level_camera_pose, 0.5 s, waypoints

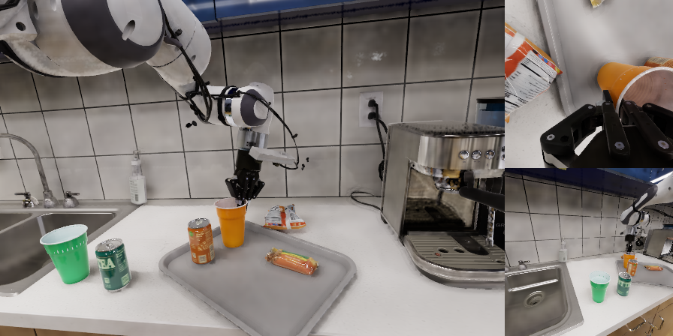R -52 302 702, -22 95 -20, -72 -30 -63, 9. Camera 395, -2 26 97, 100 7 0
R487576426478595480428470437009

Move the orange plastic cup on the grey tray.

R487576426478595480428470437052
